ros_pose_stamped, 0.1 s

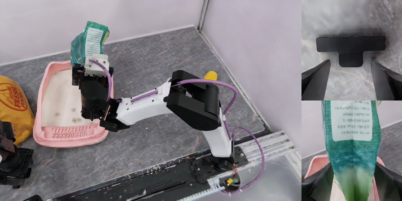R 378 53 243, 98 -16 8, -13 -94 -33, 65. L 175 368 22, 8 39 -92, 96 -27 -3, 64. Camera -119 -2 745, 52 -16 -84, -30 -95 0
right_pose: {position: {x: 0.3778, y: 0.0532, z: 0.2435}, orientation: {x: -0.657, y: 0.167, z: -0.732, w: 0.063}}
right_gripper: {position: 0.0645}
left_pose: {position: {x: 0.1751, y: 0.3682, z: 0.0225}, orientation: {x: -0.780, y: -0.591, z: -0.155, w: 0.134}}
left_gripper: {position: 0.0641}

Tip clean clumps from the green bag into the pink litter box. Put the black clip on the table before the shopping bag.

right_pose: {position: {x: 0.3757, y: 0.0542, z: 0.2737}, orientation: {x: -0.629, y: 0.195, z: -0.744, w: 0.114}}
right_gripper: {position: 0.0253}
left_pose: {position: {x: 0.1807, y: 0.3711, z: 0.0838}, orientation: {x: -0.777, y: -0.591, z: -0.168, w: 0.136}}
left_gripper: {position: 0.0647}
